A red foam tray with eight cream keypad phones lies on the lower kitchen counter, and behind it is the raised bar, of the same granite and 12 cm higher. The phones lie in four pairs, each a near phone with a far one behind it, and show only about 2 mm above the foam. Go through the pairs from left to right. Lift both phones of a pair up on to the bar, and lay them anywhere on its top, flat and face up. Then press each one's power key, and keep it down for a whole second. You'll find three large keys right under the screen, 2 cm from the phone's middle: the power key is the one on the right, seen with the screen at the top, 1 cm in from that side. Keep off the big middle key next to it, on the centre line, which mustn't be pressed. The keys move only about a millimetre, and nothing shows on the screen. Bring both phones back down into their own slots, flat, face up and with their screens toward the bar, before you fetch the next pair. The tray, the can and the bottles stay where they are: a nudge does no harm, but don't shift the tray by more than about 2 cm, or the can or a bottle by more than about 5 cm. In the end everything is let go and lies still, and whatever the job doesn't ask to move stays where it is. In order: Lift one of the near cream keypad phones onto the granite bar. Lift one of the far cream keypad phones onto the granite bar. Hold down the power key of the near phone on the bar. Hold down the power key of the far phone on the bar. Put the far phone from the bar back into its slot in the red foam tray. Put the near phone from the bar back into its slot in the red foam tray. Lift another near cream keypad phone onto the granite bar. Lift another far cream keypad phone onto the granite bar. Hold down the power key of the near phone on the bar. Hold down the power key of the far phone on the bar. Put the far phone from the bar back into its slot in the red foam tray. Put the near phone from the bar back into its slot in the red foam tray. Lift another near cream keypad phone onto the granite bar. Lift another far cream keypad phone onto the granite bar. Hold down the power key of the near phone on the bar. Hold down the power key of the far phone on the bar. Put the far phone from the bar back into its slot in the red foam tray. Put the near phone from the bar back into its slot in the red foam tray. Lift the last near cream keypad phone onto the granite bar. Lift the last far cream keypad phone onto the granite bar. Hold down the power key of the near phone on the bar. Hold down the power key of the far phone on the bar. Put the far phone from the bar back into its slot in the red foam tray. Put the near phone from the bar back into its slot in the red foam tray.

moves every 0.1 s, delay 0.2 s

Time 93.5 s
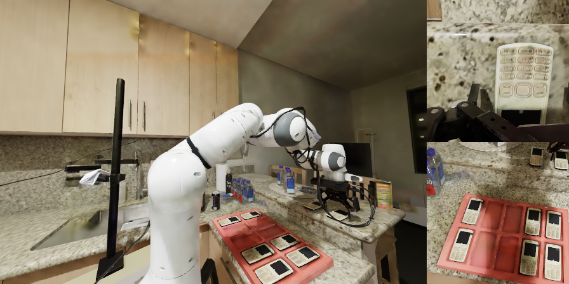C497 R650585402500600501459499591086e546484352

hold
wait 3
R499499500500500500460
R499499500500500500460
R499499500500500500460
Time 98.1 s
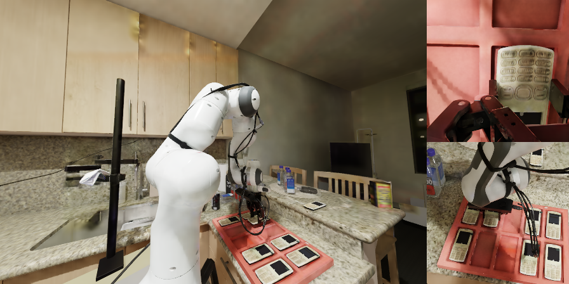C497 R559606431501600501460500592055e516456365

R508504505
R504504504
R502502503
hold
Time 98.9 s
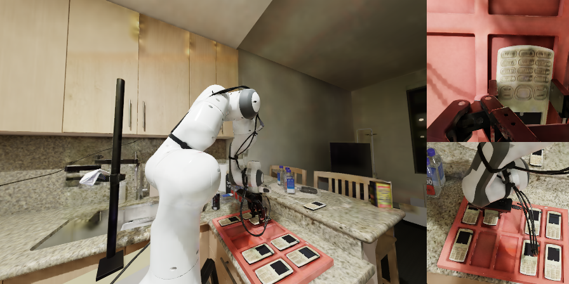C497 R562607432503600502461499592055e517457367

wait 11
R498501499
R497503499
R497504499
R496506499
R497507499
R497507499
R498508500
R498508500
R498508500
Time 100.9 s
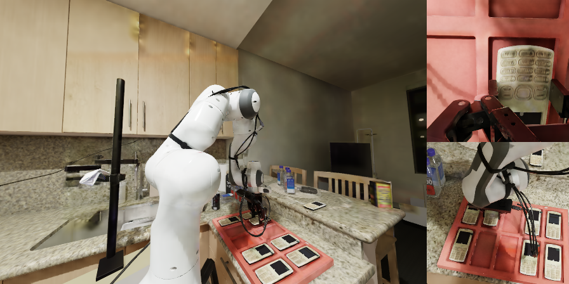C497 R561608432502600502461499592055e517457367

R498509500
R499508500
R499508501
R499507501
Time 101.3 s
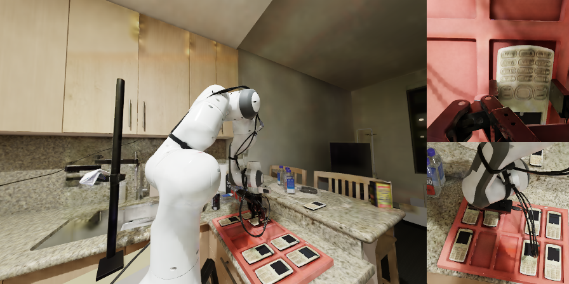C497 R561608432502600502461499592055e517457367

R499507502
R500507501
R500505501
R501503501
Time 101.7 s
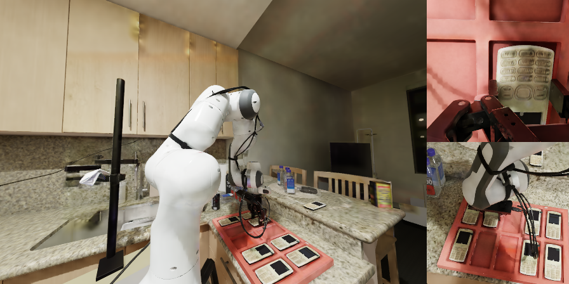C497 R561609432502600502460499592055e517458367

hold
R502499501
R502499501
R502499501
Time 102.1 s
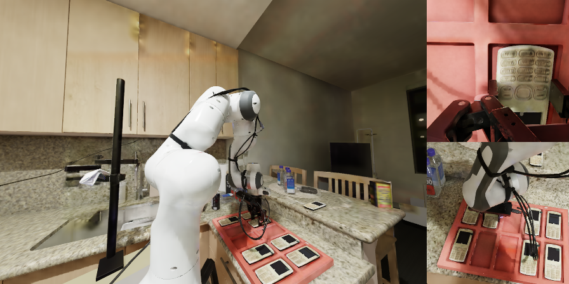C497 R560610432502600503461499592055e518459368

R501499501
R501499501
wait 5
R500499499500500500531
R499498499500500500531
R499488499500500500531
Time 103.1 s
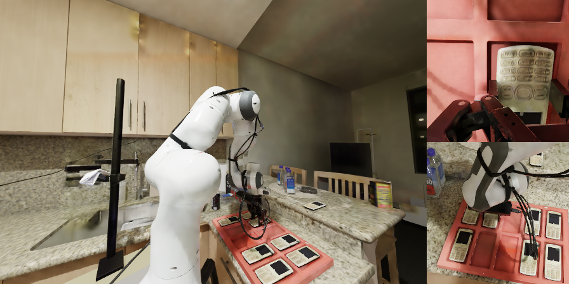C497 R561610432503600503461499592055e518459368

R499478499500500500522
R505457498499500500512
R509438496
R526430493
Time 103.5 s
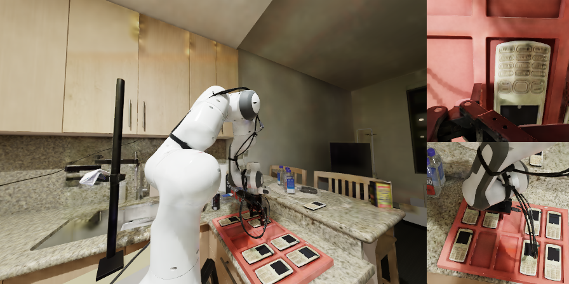C497 R562608433504600503461499592085e517457367

R542430490499499503500
R558441488500498504500
R567453488500498505500
R571466491500498505500
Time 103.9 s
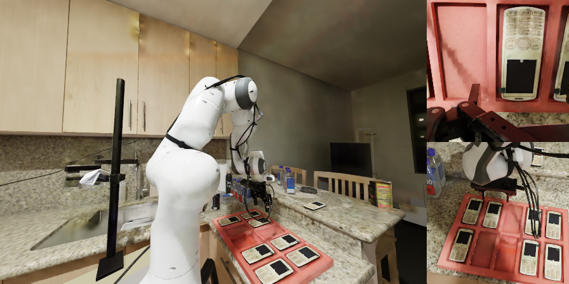C497 R571590432506600501461501592086e513451360

R573474495500498506500
R575484500501498506500
R579491502501497506500
R582500503501497506500
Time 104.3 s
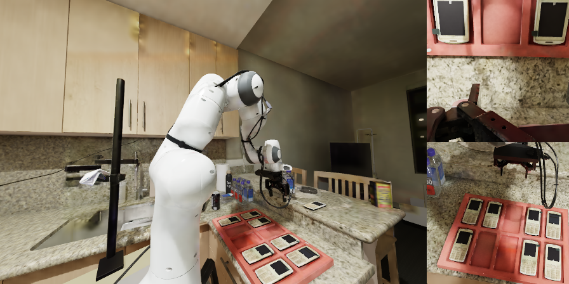C497 R594576427506600500461502592086e518451356

R585505503502497506500
R583512505502498506500
R580517505503498506500
R564525507503498506500
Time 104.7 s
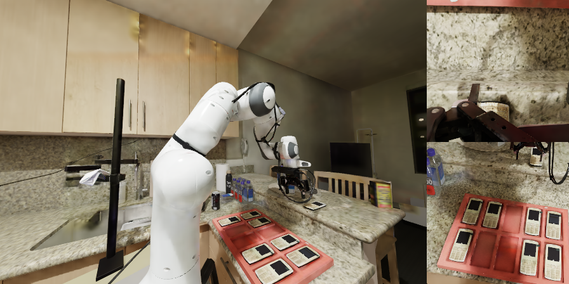C497 R618572425505600498460504592086e528461358

R550531509503498505500
R531532510504498505500
R517530510504498504500
R507523509504498504500
